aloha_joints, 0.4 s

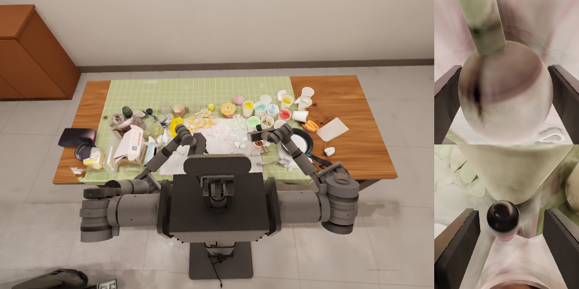R joints 134 -67 -129 -94 28 80 27, 552 -234 59, 60 13 -79, 21 -98 -1, 37. L joints -110 -96 139 -97 -28 100 -136, 406 70 30, -8 -36 -93, 98 -20 0, 46. Camera -170 -6 1255, 48 1 -88, -2 -100 -2
[-1.916, -1.683, 2.420, -1.698, -0.491, 1.740, -2.380, 0.58, 2.336, -1.168, -2.244, -1.639, 0.493, 1.399, 0.470, 0.46]

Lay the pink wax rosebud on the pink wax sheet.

[-1.926, -1.656, 2.448, -1.686, -0.518, 1.701, -2.396, 0.78, 2.342, -1.183, -2.258, -1.593, 0.487, 1.374, 0.460, 0.17]
